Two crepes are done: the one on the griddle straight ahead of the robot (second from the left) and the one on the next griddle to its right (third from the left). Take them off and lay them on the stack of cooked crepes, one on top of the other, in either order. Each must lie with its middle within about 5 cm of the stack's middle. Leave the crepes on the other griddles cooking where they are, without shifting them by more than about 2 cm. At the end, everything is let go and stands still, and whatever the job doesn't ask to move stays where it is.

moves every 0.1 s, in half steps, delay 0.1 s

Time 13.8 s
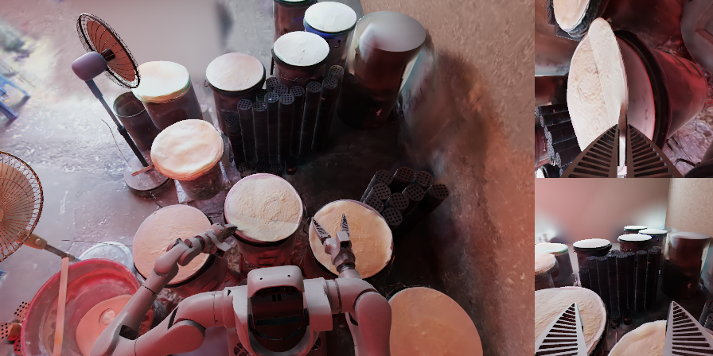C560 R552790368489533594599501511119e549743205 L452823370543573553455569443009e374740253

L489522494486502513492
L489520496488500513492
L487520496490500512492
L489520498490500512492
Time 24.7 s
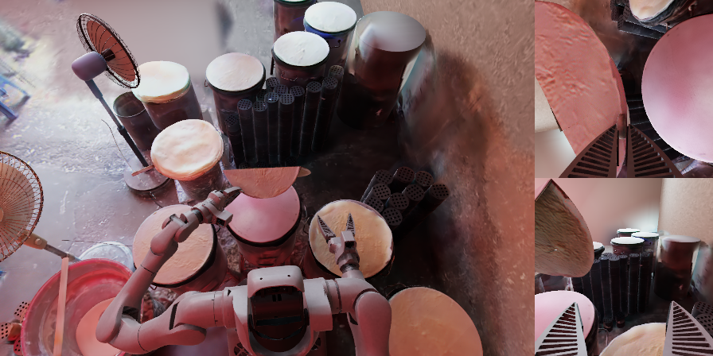C560 R559787368495531595600500505119e547742205 L460782399553548570472588461011e373742266

R538482496504510499500e515486493 L485494546503492504490
R546476495504512497500e518484490 L482502561500488502490
R548474494504512497500 L474494575502484502490
R550472494506512499500 L471490577505484503490
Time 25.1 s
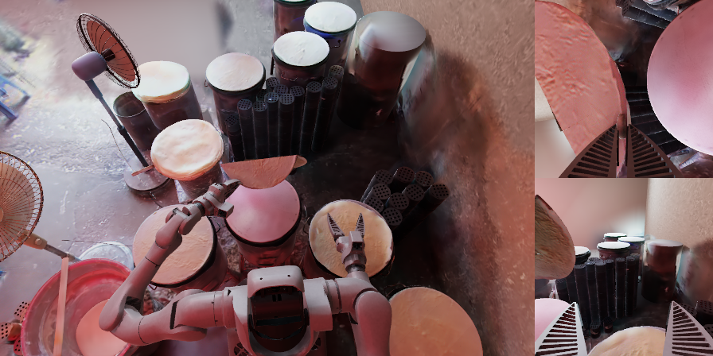C560 R569783368504528596600498497119e548739204 L458782409548548574475588459011e373743274

R555470491506514499500 L471488577504486501490
R555474491504514497500e515482493 L470488575502486500490
R555472491505514497500e525482491 L468490574502484500490
R547472491505512497500 L467490572504484501490
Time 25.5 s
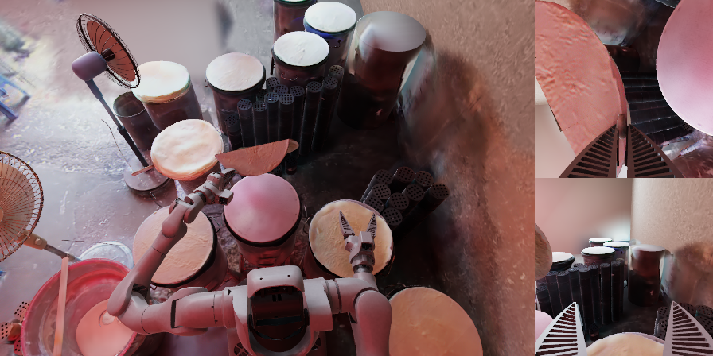C560 R580777366514525596599497487119e547737203 L453782424539548579479588457011e375746284

R551476490504512497500 L467492570502484502490
R553472489504514497500 L465494568502484500490
R553470487505514497500e519484492 L463490569502486500490
R555470487506514499500e529482490 L464496564502486500490
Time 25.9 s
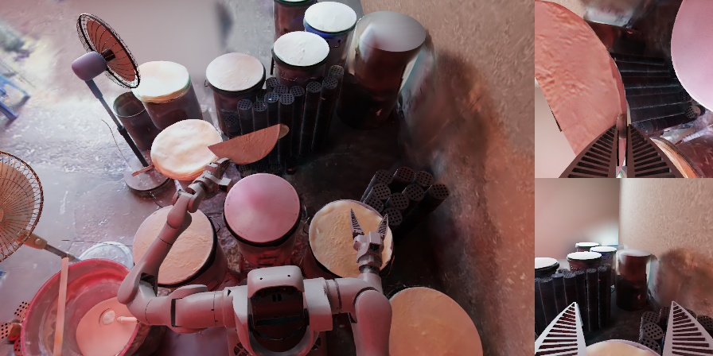C560 R590772364523521595597495478119e547735202 L446782438530547583484588456011e378749292

R548476486504512497500 L460494563502484500490
R548474486504514497500 L459496561500484500490
R550470486506514499500 L459496559500486500490
R552470485506514499500e524488495 L456496558502486500490
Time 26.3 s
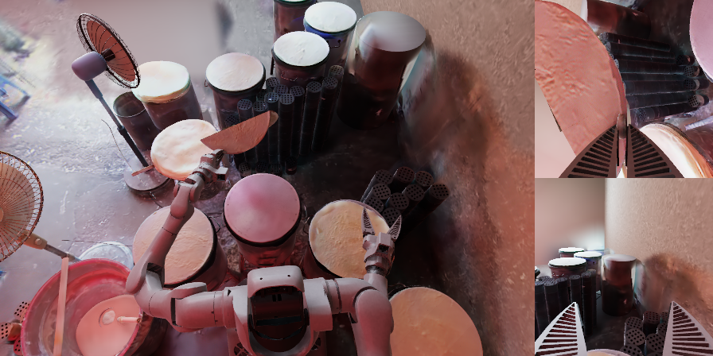C560 R601767362532518593595494468119e549733202 L437781450521546586489589455011e382751300

R554470485505516497500e533486493 L452498556502484500490
R546476487504512497500 L452498555502484500490
R548474484504512497500 L449496553502484502490
R550470484504514497500 L447496549500484502490
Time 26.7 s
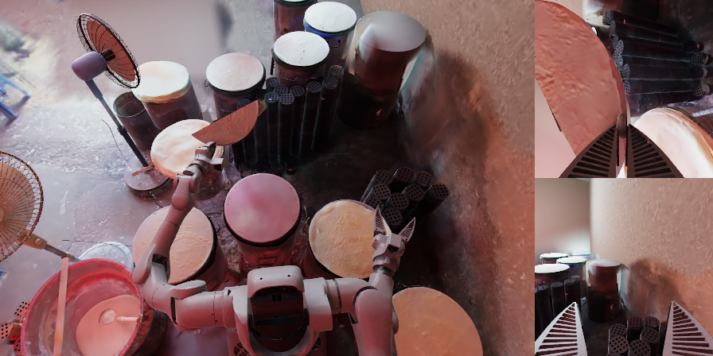C560 R612761359542515590591494459119e552732201 L427782461512546588494589455011e385751307

R550470484506514499500e522494498 L447496549500484500490
R549472482506514499500e528492496 L444498544500484500490
R545474483504514497500 L441498540502484500490
R547474480504514497500 L441498540502484502490
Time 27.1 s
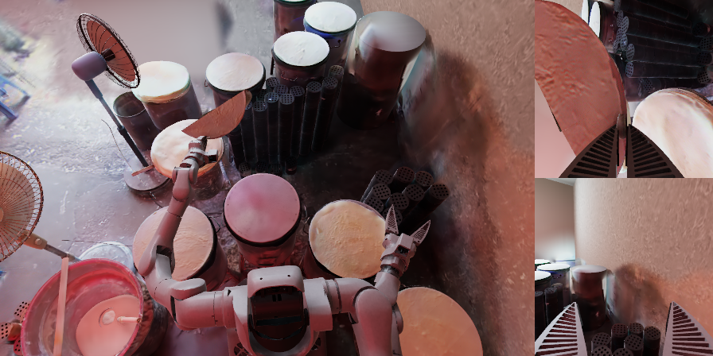C560 R622755355551511585586494449119e555731201 L415781470501546589499589454011e388750314

R547474478506514499500e516496499 L440502535500486502490
R548474476506514499500e522492498 L436502529500486500490
R545474479504512497500 L434504526500488500490
R546476476504514497500 L433508522500488502490
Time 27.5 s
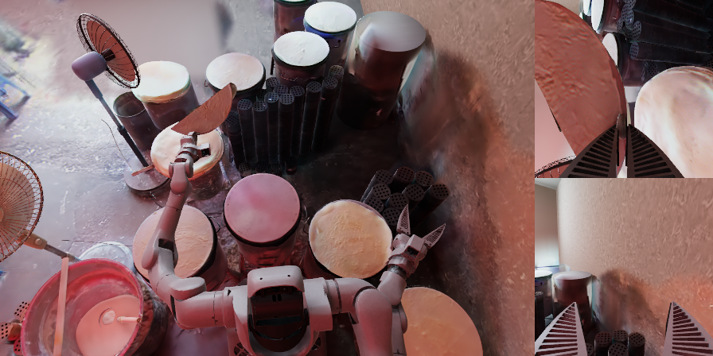C560 R632750351560507580580494441119e557731201 L402782477492546589504589455010e391748318

R545476473504514497500 L435510519500490502490
R545474473504514497500e518490498 L436510517500490502490
R545474473504514499500e524486497 L434514509500490500490
R542476473504512499500 L434516505500492500490
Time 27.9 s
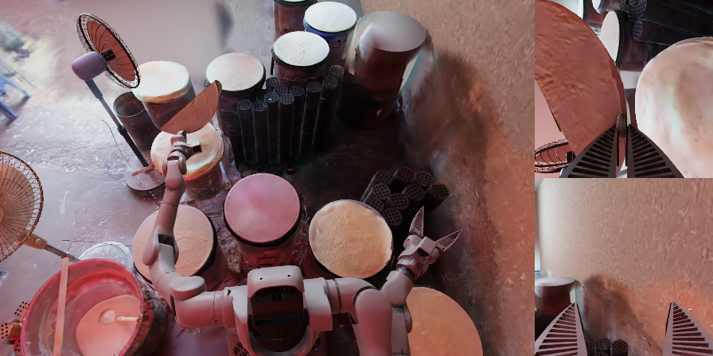C560 R642744345568504573573494432119e558731201 L388784480484545588508589455010e391746321

R543476471505512497500 L435518501500492500490
R548474466505514497500 L441530489500490502490
R552472463505516497500e516490499 L445542480498492502490
R544476467504514499500e518486498 L452550475498492500490e491504485
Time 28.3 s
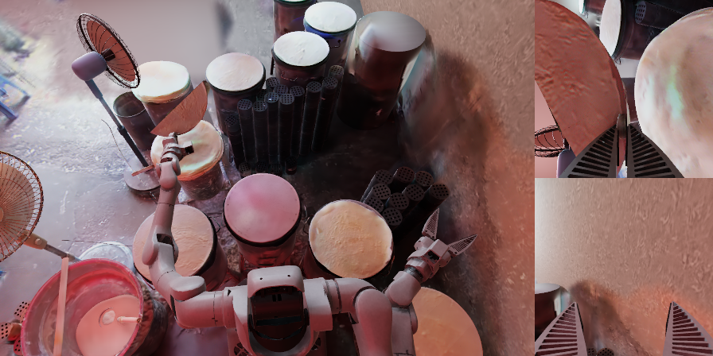C560 R651739339574500567567495426119e560731201 L376788480479545587511589456010e391746320

R537478472504510499500 L483548467494496499490
R540476467504512497500 L509552453488498500490
R544476463505514497500 L527554450485500499490
R542476463505512497500 L528554447483500497490
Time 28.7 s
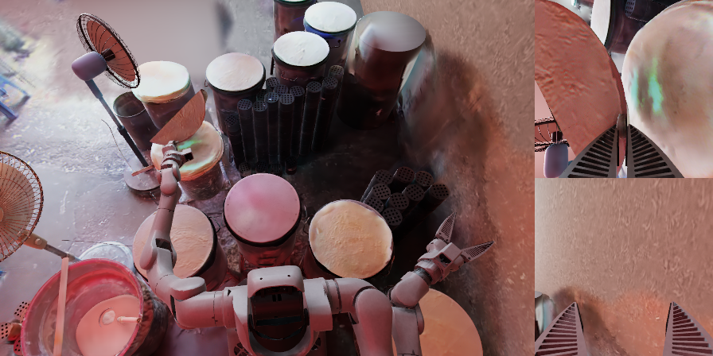C560 R659734333580497560560496420119e562730201 L375797473478549584513587452010e389748317

R543476461506512499500e506500501 L527548444483500497490
R543476461506514499500 L527546444483500497490
R538478466504512497500 L527546442479500496490
R533480471504510497500 L529544443475500497490
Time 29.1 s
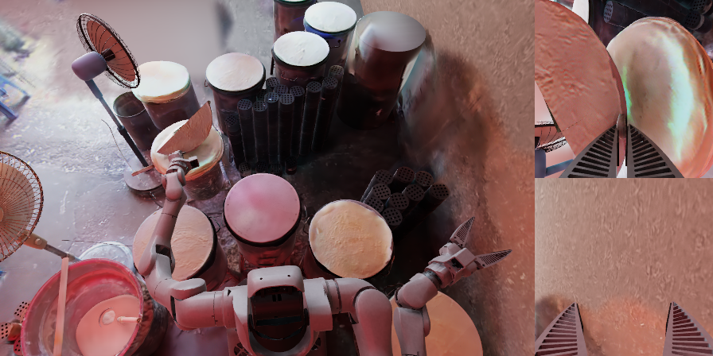C560 R668729325585494553553498415119e563731201 L383806463480560578516580442010e388750313

R533482469504510499500 L530540445475500497490
R527484474504508499500 L528534447473500495490
R522486477504508497500 L527534450468500494490
R515490485504506499500e497516505 L516522466477498496490
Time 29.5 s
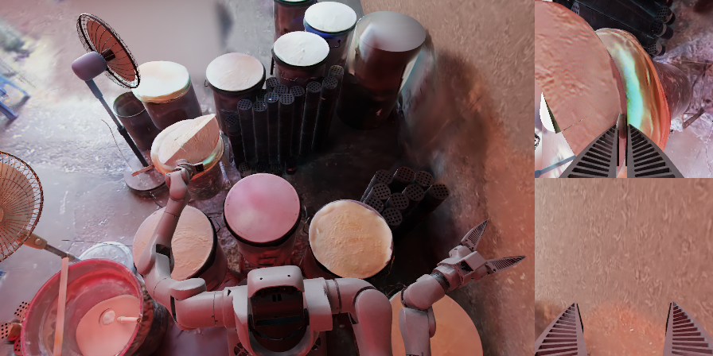C560 R674726320588492547547499412119e564731201 L390815451483575564519566427010e388749315

R507494495 L519526472478498494490
R504502497 L525538464476500493490
L526534468478502494490
L519522482487502498490e502474520
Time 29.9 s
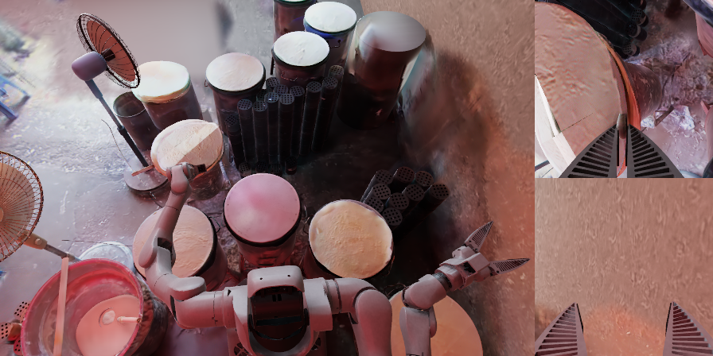C560 R675725319589491546546500411119e564733202 L394821444486585550523552418010e390745319

L502510508491502498490e504462530
L466492525494498499490
L471490526494498501490
L492500520494502499490
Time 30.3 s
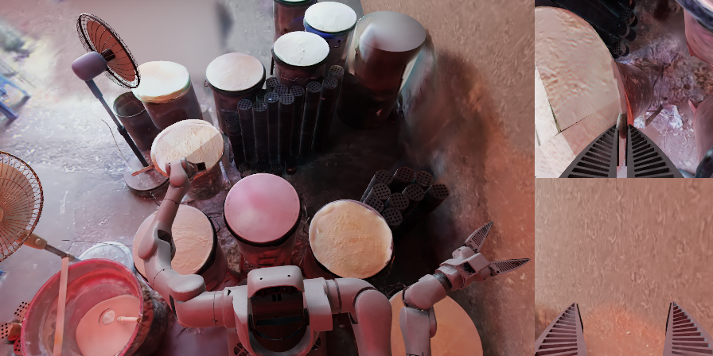C560 R675725319589491545546500411119e563733202 L393824445488589544524546414010e391740325

L497502515
Re492510502 L498502513496502499490
Re492510502 L498502511e508470521
L498500511e506470519
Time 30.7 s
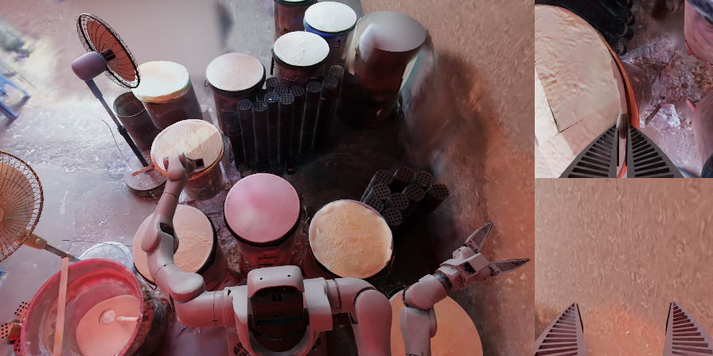C560 R675725319589491545546500411119e563734202 L393825448489591541523542412010e394736329

R498498502 L478490511498498502490
L479496508
L497500507
L503502504
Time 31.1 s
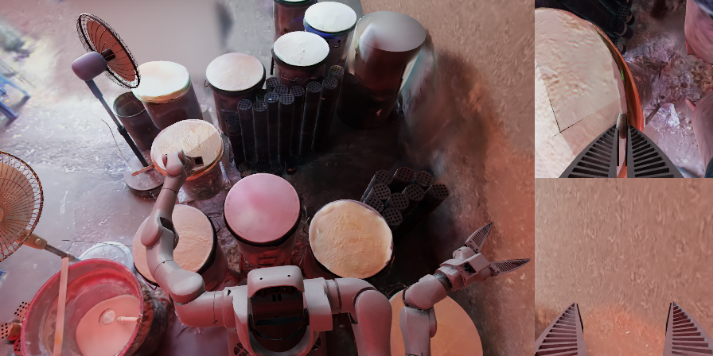C560 R675725319589491545546500411119e563734202 L390824450489591540524542412010e395732332

L502504502e505490507
L502504500
L490496500
L489498498
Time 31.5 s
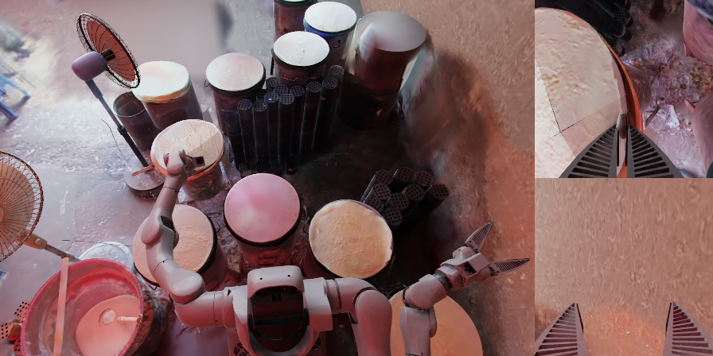C560 R675725319589491545546500411119e563734202 L392825450490591540523541412010e396731333

L491502498
L495502497
L497502496
hold
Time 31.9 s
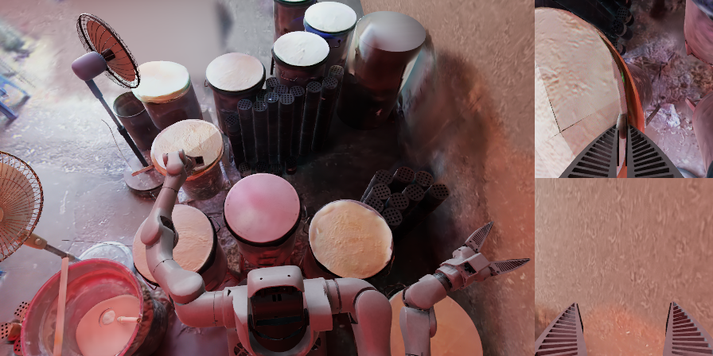C560 R675725319589491545546500411119e563734202 L391824450489591540523541412010e396731333

hold
hold
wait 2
L500498500498500498517
L500496500498500498517
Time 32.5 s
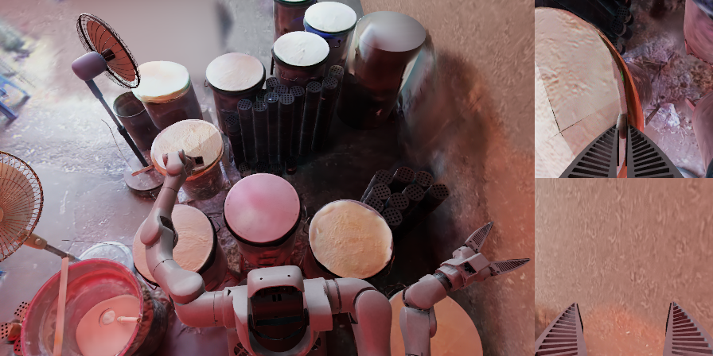C560 R675725319589491545546500411119e563734202 L390824450489591540523541412011e396731333

L508492500500500500514
L512490498
L504476489502500502500
L496460480
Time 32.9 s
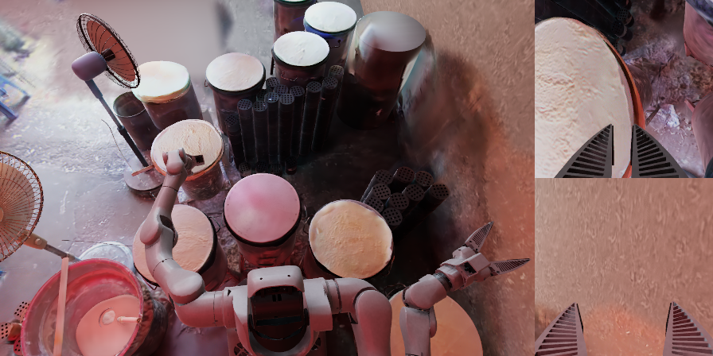C560 R675725319589491545546500411119e563734202 L392822450489591540523541412025e396730333

L496444472504500501500e456476466
L498434470507500503500e451468459
L491424467511498504500
L498430460511498504500
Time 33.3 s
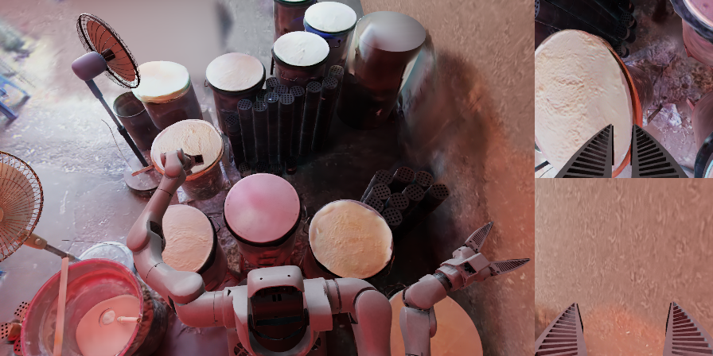C560 R675725319589491545546500411119e563734202 L393810445489589544522546414025e387727326

L496466468
L491494487e490488490
L493502497
L495494503
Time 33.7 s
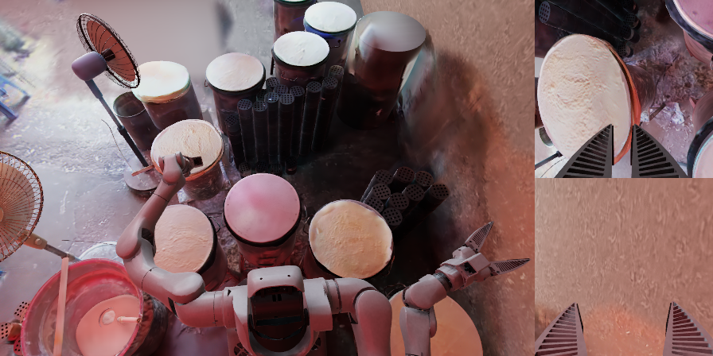C560 R675725319589491545546500411119e563734202 L394804440487588547522548415025e382725321

L494496501
L496498501
hold
hold
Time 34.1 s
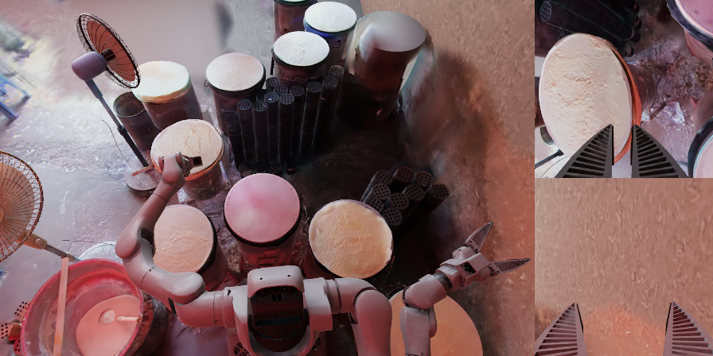C560 R675725319589491545546500411119e563734202 L393803440487587547522549415025e383724321

hold
L525502505500506500500e503500505
L601512514502522500500e516504519
L711524517502546502500e535510542
L810526499504568501500e555512560
L713508496504546499500e537506542
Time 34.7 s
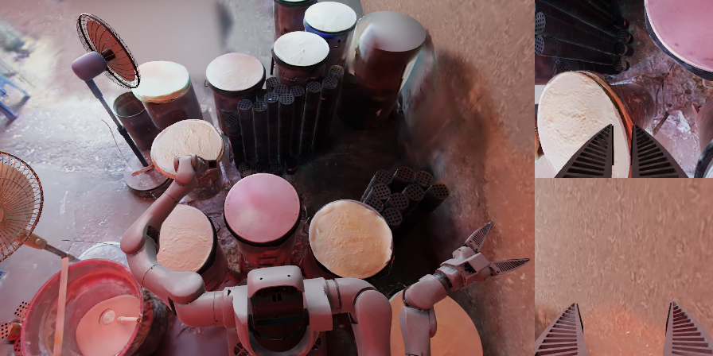C560 R675725319589491545546500411119e563734202 L420808441496587549503549413025e386725325

L744508465504552499500e548504545
L844524407504580501500e574502565
L756508424504560499500e554500546
L746502385504560497500e560496543
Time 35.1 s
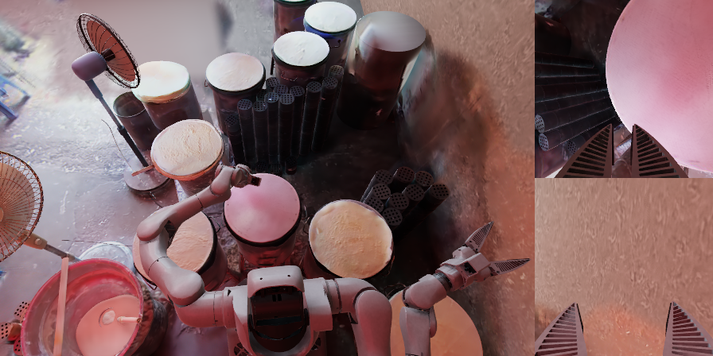C560 R675725319589491545546500411119e563734202 L473813431516586548467551420025e397726336

L800528295502584500500e582492553
L711512343502560498500e560494535
L668506330502556498500e557488529
L672530258498570500500e574486534
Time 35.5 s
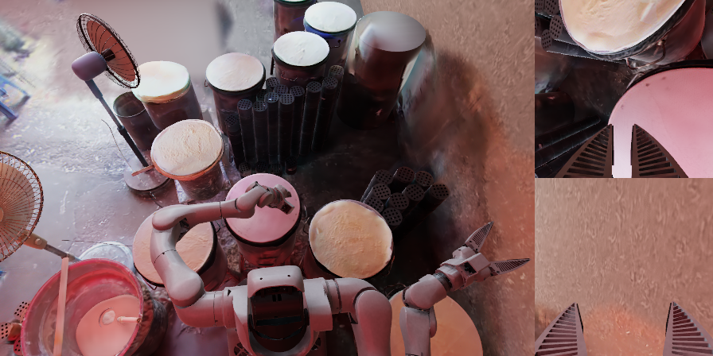C560 R675725319589491545546500411119e563734202 L517817400536586537437552442025e409725343

L618514325498550500500e553490522
L576508352498542500500e546490517
L560522331496544503500e546490515
L544516363496536501500e537492513
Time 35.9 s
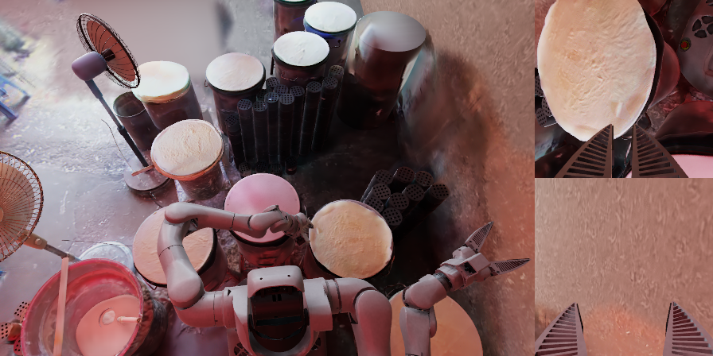C560 R675725319589491545546500411119e563734202 L538823363545587521420550467025e419723347

L521502443498516500500e517494505
L507500482
L504500489
L502500491
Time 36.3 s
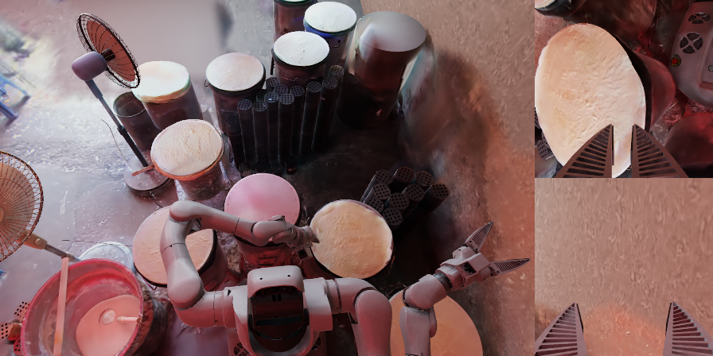C560 R675725319589491545546500411119e563734202 L542824352547587515417549475025e423723349

L502500491
L502500491
L503500493
L501500496
hold
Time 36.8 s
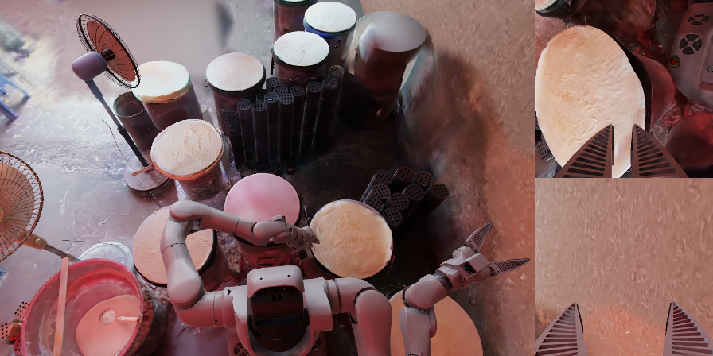C560 R675725319589491545546500411119e563734202 L542824351547587514416549475025e424723349

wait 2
L504506487500494500500
L507512476500488502500
L508524468498484502500
L509526465498484502500
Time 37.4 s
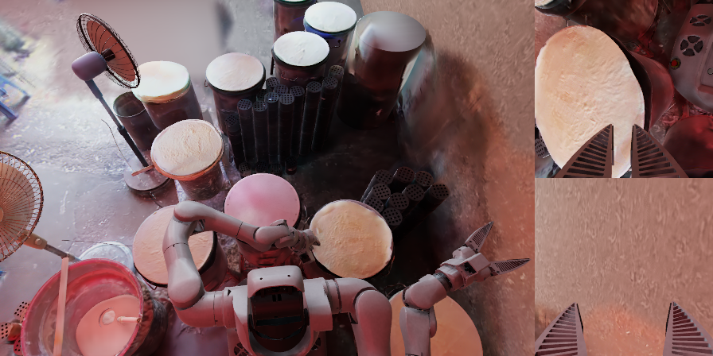C560 R675725319589491545546500411119e563734202 L543825348545588517417548471025e427725349

L507536464498484502500
L508538468498486502500
L506526478498492502500
L502524491
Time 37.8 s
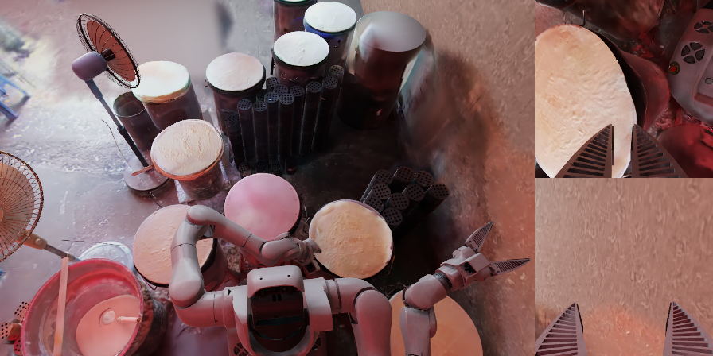C560 R675725319589491545546500411119e563734202 L545831342542589520420546462025e435732348

L500530498500496500500
L500528498
L502520500
L500516502
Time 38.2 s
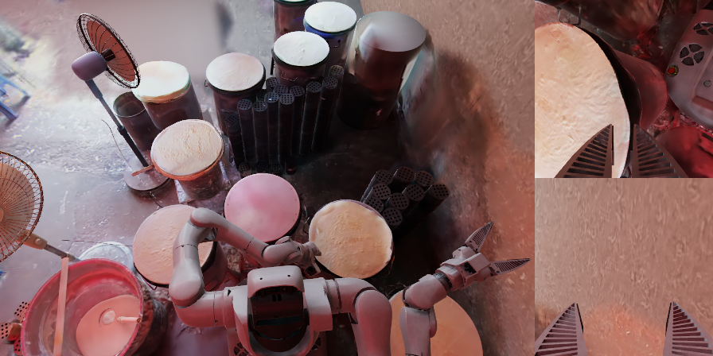C560 R675725319589491545546500411119e563734202 L545836340541589520420546461025e437735348

L500516502
L498514502
L498514502
L496514503
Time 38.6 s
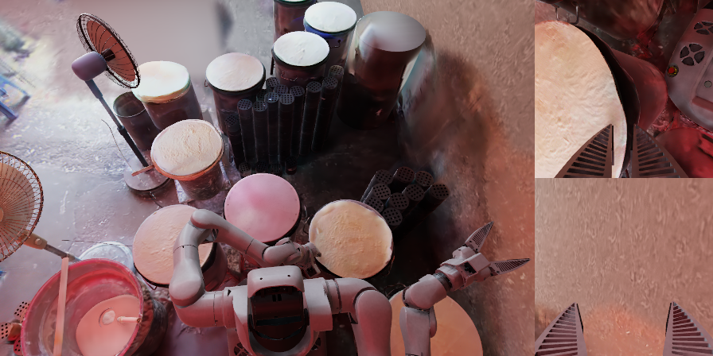C560 R675725319589491545546500411119e563734202 L545838340541589520420546460025e437736347

L496510503
L495510503
L495512505
L493510505
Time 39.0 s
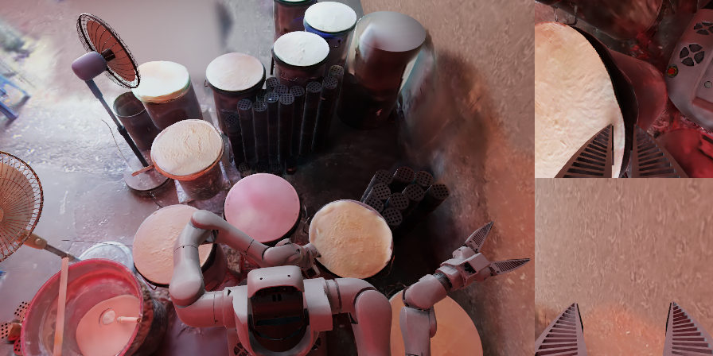C560 R675725319589491545546500411119e563734202 L545840340541589520420546461025e437737347

L495508505
L495506505
L495504507
L495504507
L495504507
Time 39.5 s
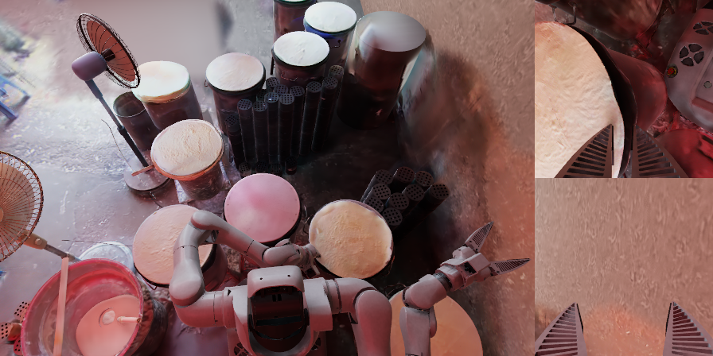C560 R675725319589491545546500411119e563734202 L544840340541589520420546461025e437738347

L497504505
L498502502
hold
hold
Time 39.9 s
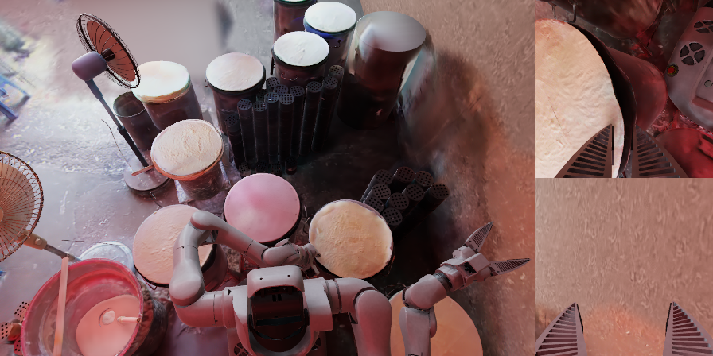C560 R675725319589491545546500411119e563734202 L544841340541589521421546461025e437738347

L498500500500500500495
L498500500500500500495
L500502500500500500490
L500502498500500500490
L497502496500500500492
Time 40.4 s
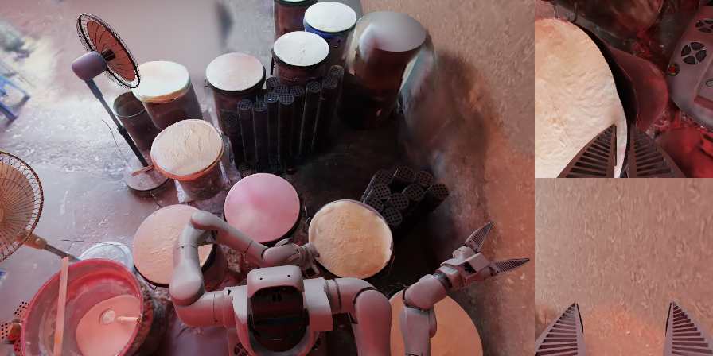C560 R675725319589491545546500411119e563734202 L544841341542588521421547461015e437738347

L497502496498500502493
L498502498498500502495
L498502498498500500495
L498502498500500500505
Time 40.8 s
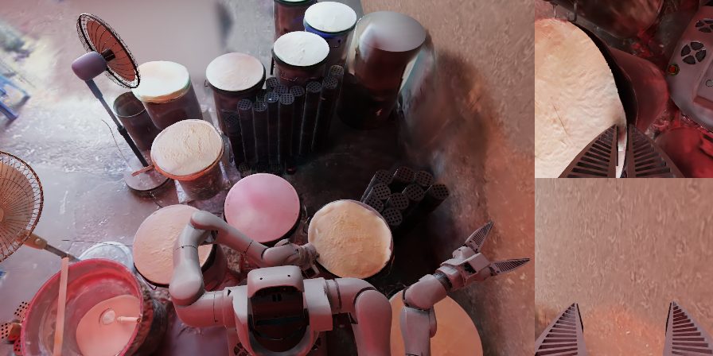C560 R675725319589491545546500411119e563734202 L544841341542588521421547461013e437738347

hold
hold
hold
L502482500501500496490
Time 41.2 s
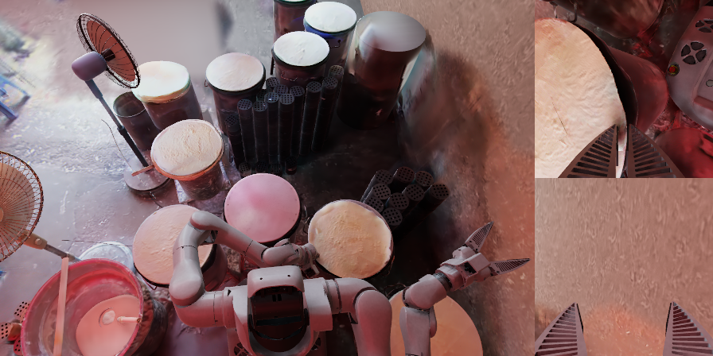C560 R675725319589491545546500411119e563734202 L544841341542588521421547461013e436738347

L504464499504500491490
L513436512511498482490
L518420517514498477490
L525412522513500475490
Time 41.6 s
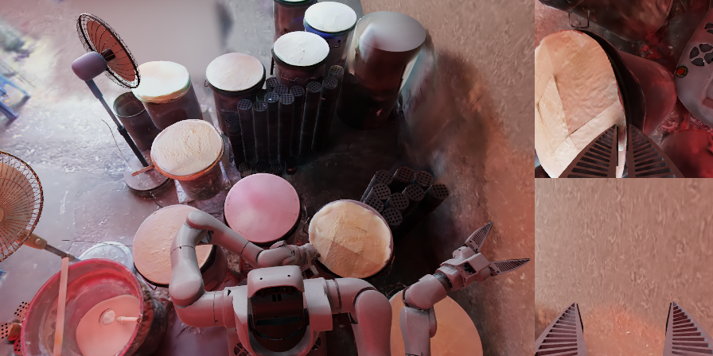C560 R675725319589491545546500411119e563734202 L545833340549584524425554463012e433737347

L533410524513500475490
L541406533515498475490
L546404536515498475490
L536400540513500475490
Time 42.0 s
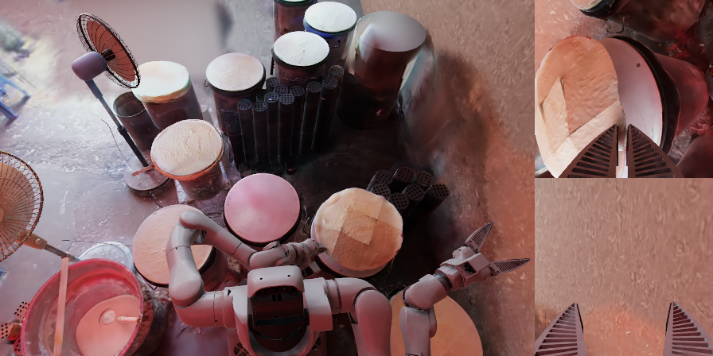C560 R675725319589491545546500411119e563734202 L552816344562572531435569468012e427735346

L523396542513500475490e453494491
L507398547514496477490e447492488
L498408549510494480490
L494414552509494482490
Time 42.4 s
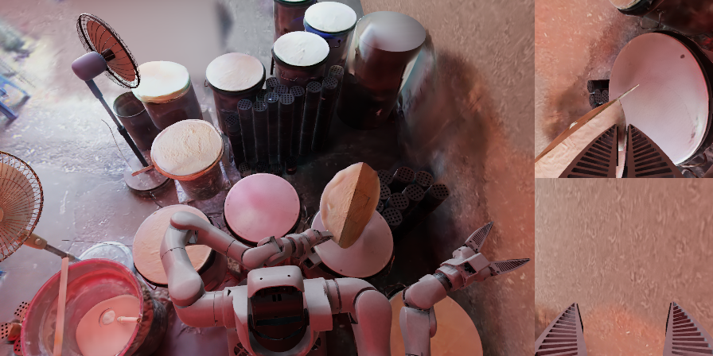C560 R675725319589491545546500411119e563734202 L555799351571560537446580473012e421734345

L488424551509492484490
L488438543508494488490
L489448539507494493490
L496470521503498495490
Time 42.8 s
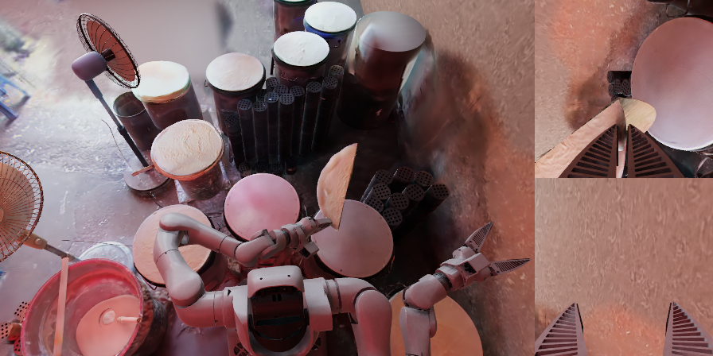C560 R675725319589491545546500411119e563734202 L553784361575550544457586475012e412732343

L500484510
L503490504
L503490504
L503490504
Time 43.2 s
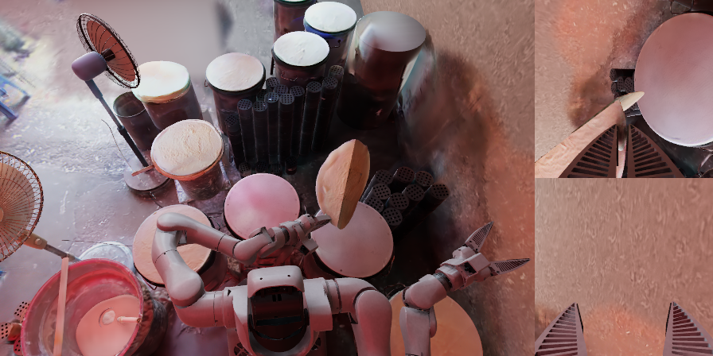C560 R675725319589491545546500411119e563734202 L552782362575550544457587475012e411731343

L503490504
L502494502
L502496500
hold
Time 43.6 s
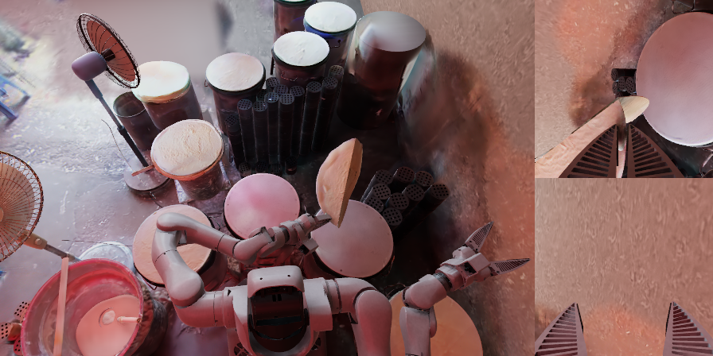C560 R675725319589491545546500411119e563734202 L553782363575549544458587475012e411730343

hold
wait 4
L490498520502494500490
L478498541502490500490
L464502556500486500490
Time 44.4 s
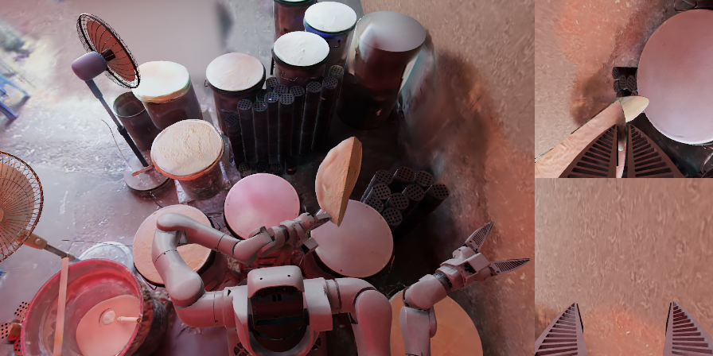C560 R675725319589491545546500411119e563734202 L552781365575548546459588475012e410730342

L458506566498482500490
L456510566498482500490
L454508564500482500490
L452508565500482500490
